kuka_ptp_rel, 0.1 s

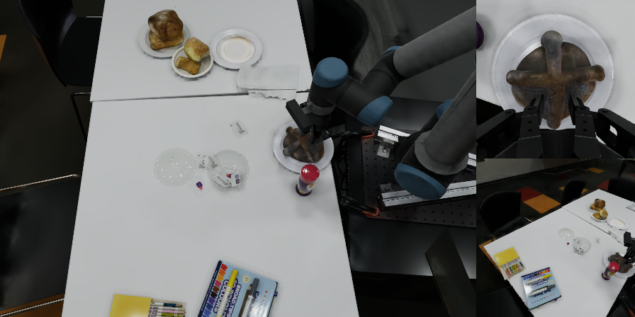R joints -215 -87 149 -152 -90 -64, 325 -63 60, 0 0 -100, 50 -87 0, 32. Camera 505 546 1060, 3 -46 -89, -100 -7 0

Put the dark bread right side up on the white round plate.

PTP_REL {A1 0.01, A2 -0.23, A3 -0.01, A4 0.21, A5 -0.01, A6 0.00}
GRIP(38.3)
